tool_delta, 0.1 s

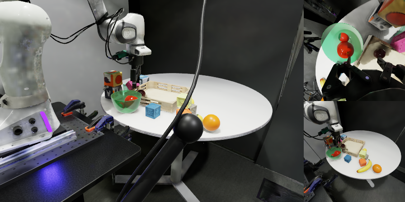R -83 326 977, -2 100 0, 11 0 99, 84. Camera 437, 0 39 92, 100 0 0

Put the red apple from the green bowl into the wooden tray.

R505461497500498493499
